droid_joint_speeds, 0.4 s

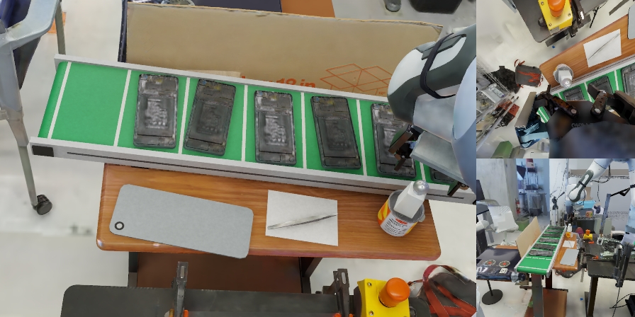R joints -23 16 -7 -131 3 148 -2, 466 -268 132, 2 0 -100, 51 86 1, 88. Camera 1 200 893, 54 -18 -82, -9 -98 15

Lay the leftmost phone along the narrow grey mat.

[0.21, -0.03, 0.17, 0.02, -0.04, -0.03, 0.21, 0.00]
